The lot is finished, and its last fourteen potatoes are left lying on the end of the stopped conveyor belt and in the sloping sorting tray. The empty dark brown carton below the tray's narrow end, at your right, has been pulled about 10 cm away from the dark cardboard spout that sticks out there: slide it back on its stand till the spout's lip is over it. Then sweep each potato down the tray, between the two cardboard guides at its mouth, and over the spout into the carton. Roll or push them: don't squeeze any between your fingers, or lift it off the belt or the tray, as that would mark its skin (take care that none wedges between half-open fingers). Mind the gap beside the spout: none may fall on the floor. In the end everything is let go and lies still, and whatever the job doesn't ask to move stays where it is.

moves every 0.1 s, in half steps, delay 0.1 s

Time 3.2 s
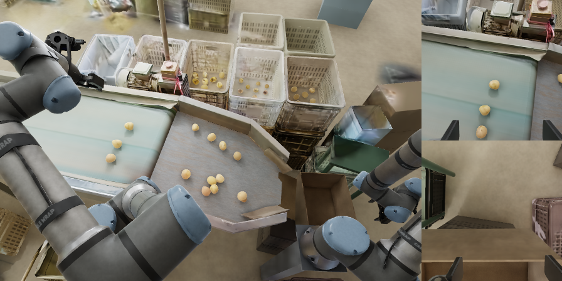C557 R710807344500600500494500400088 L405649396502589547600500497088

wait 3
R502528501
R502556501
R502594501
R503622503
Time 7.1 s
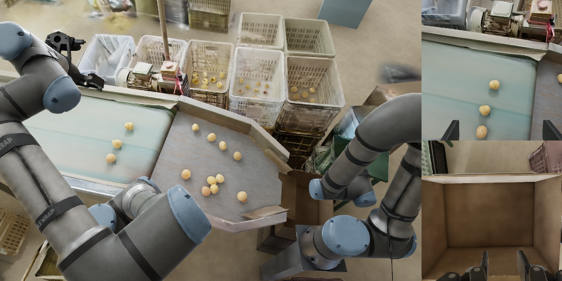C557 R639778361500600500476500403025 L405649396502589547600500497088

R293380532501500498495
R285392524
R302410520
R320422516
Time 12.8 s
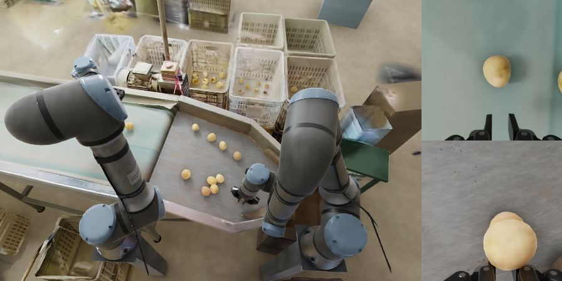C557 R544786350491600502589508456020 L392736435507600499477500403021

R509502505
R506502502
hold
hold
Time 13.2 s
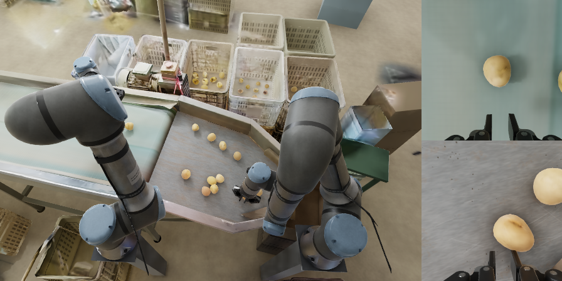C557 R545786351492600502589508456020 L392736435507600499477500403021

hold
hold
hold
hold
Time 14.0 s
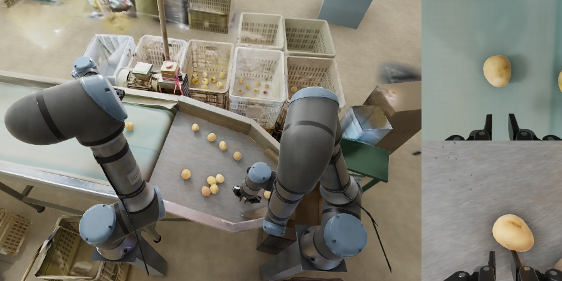C557 R545786351492600502590508456020 L392736435507600499477500403021

R522510472505460498500 L501560503
R532512489505460498500 L503588503
R539512511504468500500 L504608501498500499500
R550512537504480501500 L518588498
R559512557503490503500 L530562494
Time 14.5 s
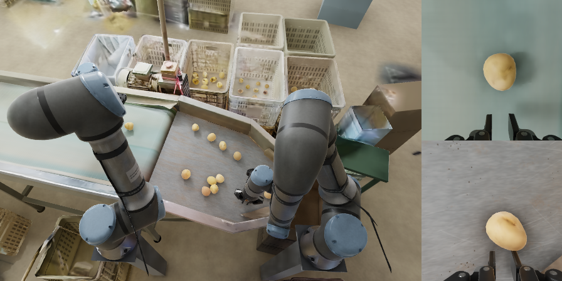C557 R549788350492600502595509471020 L392746435507600499477500403021

R566514568502496507500 L545534489
R568516573501498509500 L555514485
R564514572500516511500 L583502479
R557512569499532513500 L609496473
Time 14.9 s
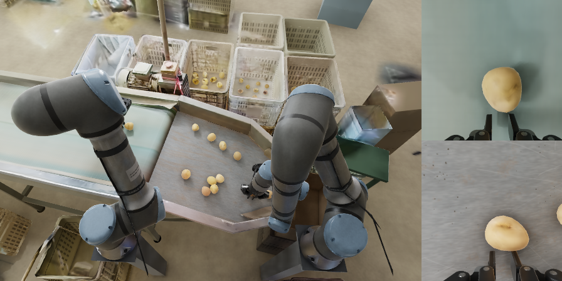C557 R557789358489599503595511472020 L398751434507600498477499403021

R550512564497550514500 L634490468
R548510559495562513500 L656488464
R544510553492570514500 L665486461
R543510549491574513500 L670486460
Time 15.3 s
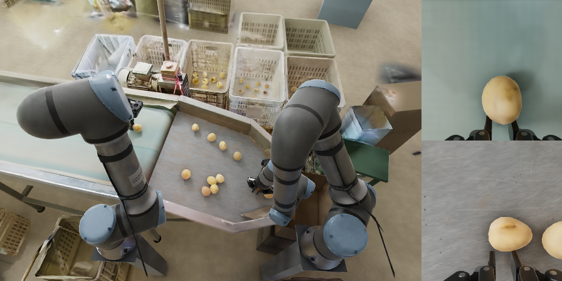C557 R563791365485599504587516452020 L414750430507600498477499403021

R542512542489574513500 L656488464
R541512537489574513500 L640490466
R538512534486582514500 L621490470
R536510533484590513500 L607490473
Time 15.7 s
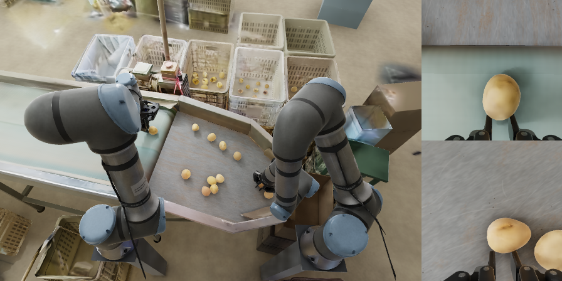C557 R568792370481598505567517427020 L432749426507600498477499403021

R536510533480600514500 L571458482
R537510531477608515500 L540426490
R538510530475608514500 L490408487
R539510526476604512500 L449396487
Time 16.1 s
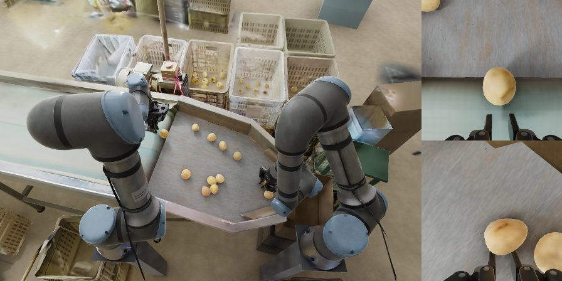C557 R573793374477597506530512405020 L440743424507600498477499403021

R541510522477598510500 L390422475
R541512520479592509500 L342448460
R546512514480584507500 L305474450
R552514509483576506500 L283494440
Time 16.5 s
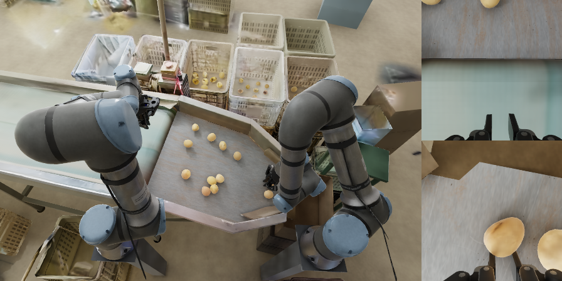C557 R578795376476597506489503401020 L426735421507600498477500403021

R577522495487556506500 L274504436
R601530483490536503500 L268508434
R626536469495520502500 L290510438
R644542461497510501500 L311510444
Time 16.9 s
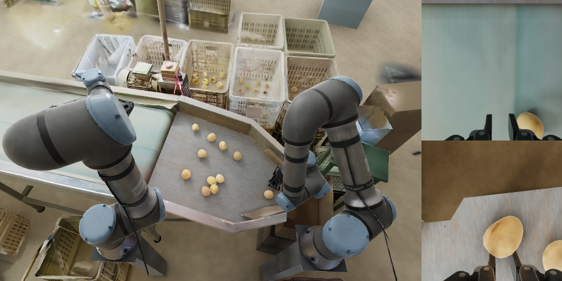C557 R587797376475597506468498405020 L399735414507600498477500403021

R635540460 L366506459
R621536463 L414504473
R620538462 L453502484
R620540462 L478502491
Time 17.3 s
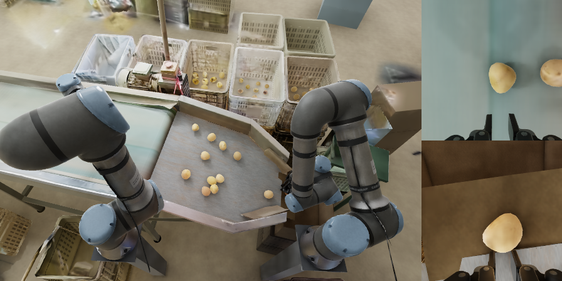C557 R603802371475597506466497406020 L383736410507600498477500403021

R612516466 L489502496
R601490471 L494500498
R551450483 L498500499
R507418494
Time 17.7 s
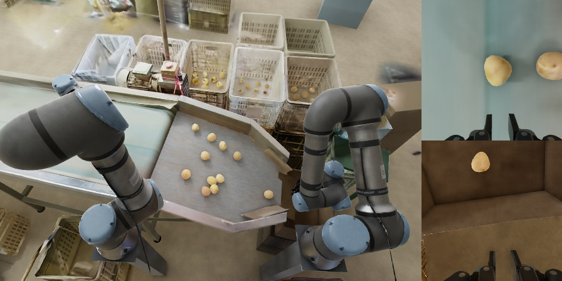C557 R616803368475597506466497406020 L382736409507600498477500403021

R435402490504470495500
R381396482509440488500
R335404466514406482500
R308412452518380477500
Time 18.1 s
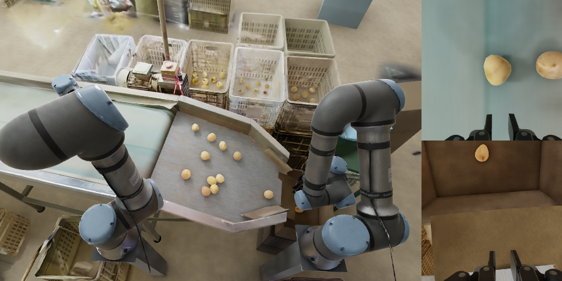C557 R607792366477597505480500402020 L381736409507600498477500403021

R294420444518362475500
R288426438521354474500
R306436440518364475500
R326444446517378479500
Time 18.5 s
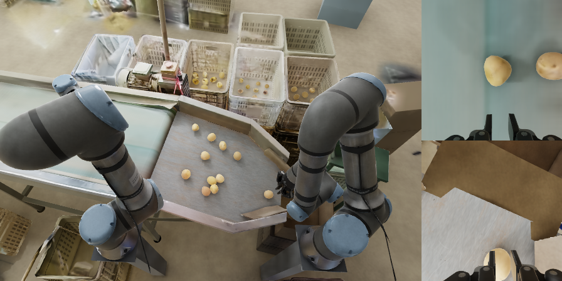C557 R582782360486599501537506407020 L382736409507600498477500403021

R378460460513414483500
R419474475508444490500
R456484487506470496500
R478492496503484497500
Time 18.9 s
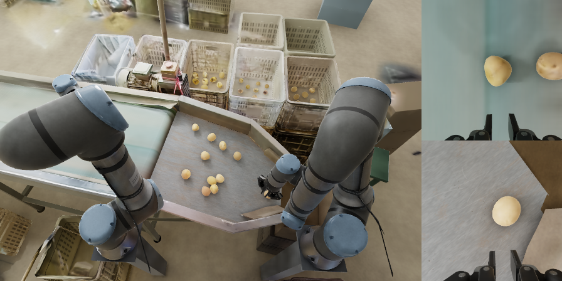C557 R569778355492600502567507426020 L382736409507600498477500403021

R489496500503492499500
R494496500
R496498500
hold
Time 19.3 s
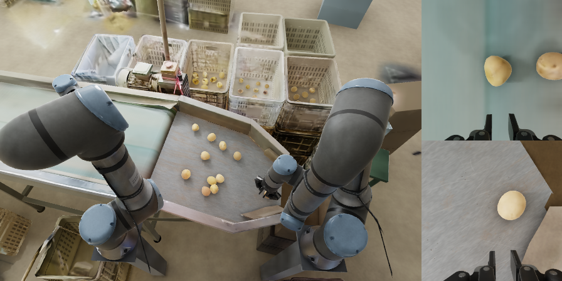C557 R567777355492600503569507428020 L382736409507600498477500403021

hold
hold
hold
R505532498 L501530496500492500500
R508562497497502501500 L502560494500484500500
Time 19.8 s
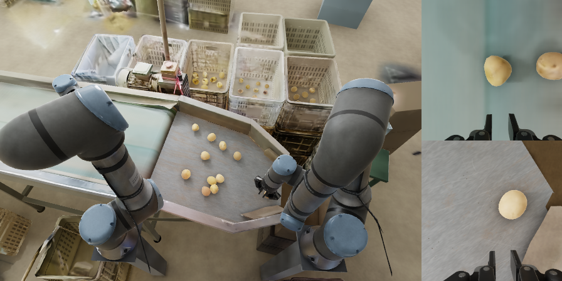C557 R567777355492600503569508428020 L382736410507600498477500403021

R512592492 L503590493498478499500
R515610489497502501500 L504610491498474499500
R525592497 L516590491498478499500
R534570507 L530564490498484499500
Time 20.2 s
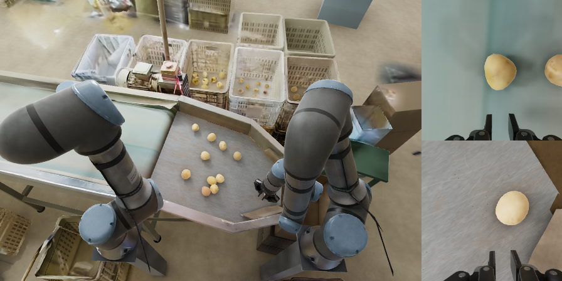C557 R568788355492600502569507428020 L382746409507600498486499401021

R547548516 L549536491500490500500
R556532522 L561516491
R569526527499500502500 L594504489
R580524526 L621496487
